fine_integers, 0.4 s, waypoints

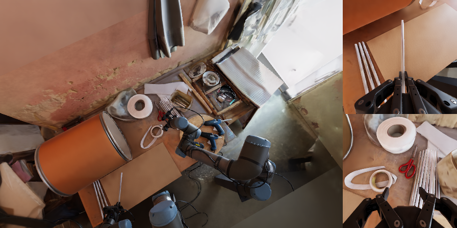R 658 97 96, 34 21 -92, 50 -87 -2, 88. L 225 620 73, 40 -15 -91, -35 -94 0, 11. Camera 345 183 1400, 27 -10 -96, -34 -94 0
65850,9722,9572,-28649,-7609,-5843,8760,22454,61974,7326,29457,-5323,6576,1052

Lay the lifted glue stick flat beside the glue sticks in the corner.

70067,11087,6381,-29624,-1132,-7297,8760,21392,75366,4770,30567,-737,6807,0
